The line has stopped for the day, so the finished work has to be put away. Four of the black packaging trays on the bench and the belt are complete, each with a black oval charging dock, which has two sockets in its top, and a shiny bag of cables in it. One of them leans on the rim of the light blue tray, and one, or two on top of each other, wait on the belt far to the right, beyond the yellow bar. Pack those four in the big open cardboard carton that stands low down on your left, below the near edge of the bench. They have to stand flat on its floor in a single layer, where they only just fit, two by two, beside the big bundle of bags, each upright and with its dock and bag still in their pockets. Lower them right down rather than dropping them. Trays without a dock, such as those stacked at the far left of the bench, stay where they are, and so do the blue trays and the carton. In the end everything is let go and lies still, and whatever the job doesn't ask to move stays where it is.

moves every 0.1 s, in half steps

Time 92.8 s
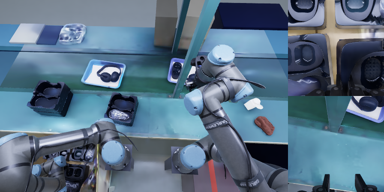C562 R561673351501599516599497511042 L330828255504600501600496493011

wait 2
L496532498
L492600498
L494662500
L502654502
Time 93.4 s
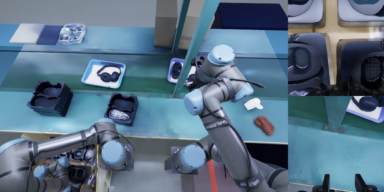C562 R561673351501599516599497511042 L329847255504600501600496493011

L504584502
L502522500
hold
hold
hold
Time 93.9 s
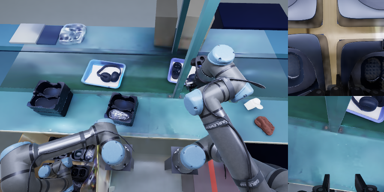C562 R561673351501599516599497511042 L329854256504600501600496493011

L500498500498500502514
L500498500498500502507
L500498500498500500507
hold
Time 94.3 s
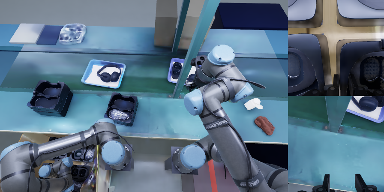C562 R561673351501599516599497511042 L329854256504600500600496493019

hold
hold
hold
hold
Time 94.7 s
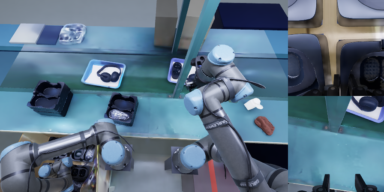C562 R561673351501599516599497511042 L329854256504600500600496493018

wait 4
L500482500
L500462500
L502432502
L502418502
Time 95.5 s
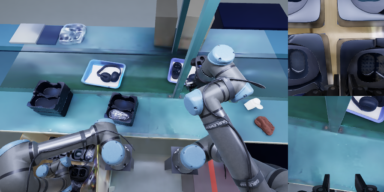C562 R561673351501599516599497511042 L329846256504600499600496493018

L502394504
L502384504
L504374506
L504374506
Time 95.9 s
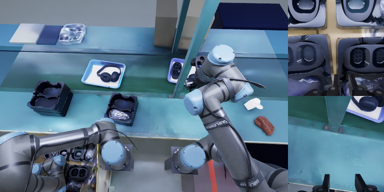C562 R561673351501599516599497511042 L329824256504600500600496493018

L503374510
L503374510
L503374512
L503374512
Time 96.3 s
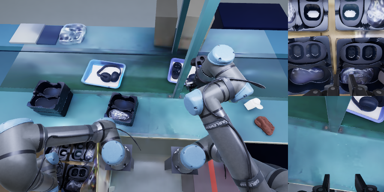C562 R561673351501599516599497511042 L329801258504600499600496493018

L503374514
L503374514
L503374514
L503374514
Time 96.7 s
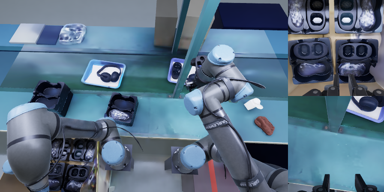C562 R561673351501599516599497511042 L330778260504600500600496493018

L501376514
L499378512
L499392512
L499402510
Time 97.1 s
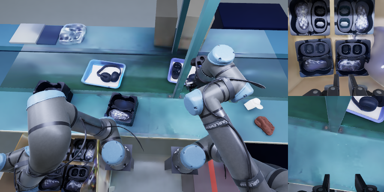C562 R561673351501599516599497511042 L330757263504600500600496493018

L502420508
L502428506
L500460504
L500482502
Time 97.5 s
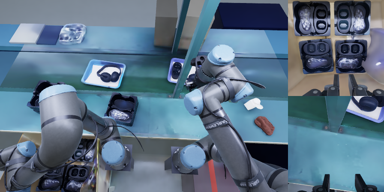C562 R561673351501599516599497511042 L330746264504600499600496493018

hold
hold
hold
hold
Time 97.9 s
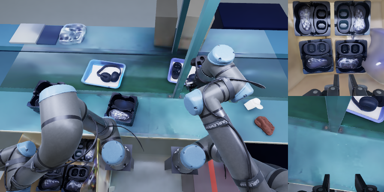C562 R561673351501599516599497511042 L330746264504600499600496493018

hold
hold
hold
hold
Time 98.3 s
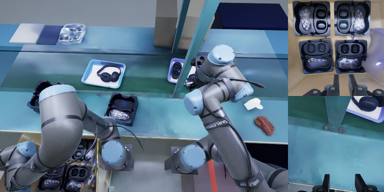C562 R561673351501599516599497511042 L330746264504600499600496493018

hold
hold
hold
hold
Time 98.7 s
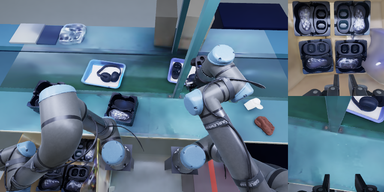C562 R561673351501599516599497511042 L330746264504600500600496493018

done
